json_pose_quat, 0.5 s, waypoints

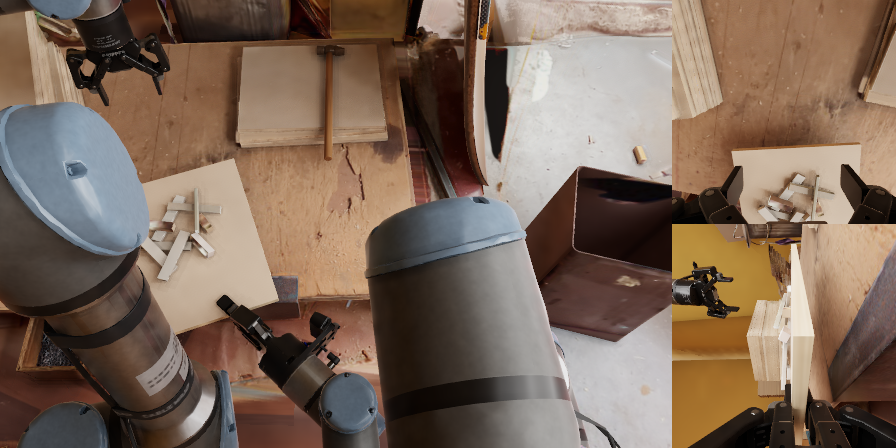R 252 176 75, 60 80 -1, -1 0 -100, 12. L 562 368 221, -16 -6 -99, 36 -93 0, 87. Camera -23 -24 909, 47 3 -88, 8 -100 1
{"right": {"position": [0.252, 0.176, 0.075], "rotation": [0.669, -0.672, 0.228, -0.222], "gripper": 0.012}, "left": {"position": [0.562, 0.368, 0.221], "rotation": [0.014, 0.980, 0.181, -0.083], "gripper": 0.087}}

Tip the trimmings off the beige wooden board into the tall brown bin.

{"right": {"position": [0.306, 0.010, 0.125], "rotation": [0.703, -0.682, 0.134, -0.149], "gripper": 0.000}, "left": {"position": [0.579, 0.384, 0.293], "rotation": [0.016, 0.979, 0.178, -0.101]}}
